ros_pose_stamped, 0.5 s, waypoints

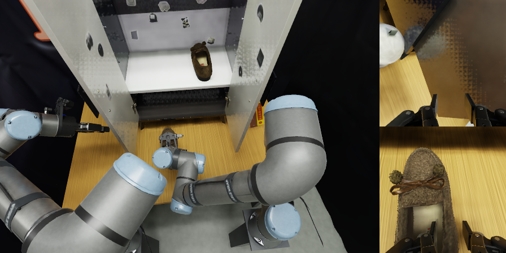R 380 61 52, 49 -12 -86, -6 -99 10, 43. L 384 332 306, 26 -70 -67, -39 -71 59, 44. Camera -83 9 987, 55 -3 -84, -9 -100 -2
right_pose: {position: {x: 0.3800, y: 0.0607, z: 0.0519}, orientation: {x: 0.965, y: -0.014, z: 0.256, w: 0.057}}
right_gripper: {position: 0.0433}
left_pose: {position: {x: 0.3843, y: 0.3320, z: 0.3061}, orientation: {x: 0.903, y: -0.138, z: 0.196, w: 0.357}}
left_gripper: {position: 0.0437}

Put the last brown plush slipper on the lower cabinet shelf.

right_pose: {position: {x: 0.3798, y: 0.0605, z: 0.0515}, orientation: {x: 0.965, y: -0.014, z: 0.255, w: 0.057}}
right_gripper: {position: 0.0036}
left_gripper: {position: 0.0438}
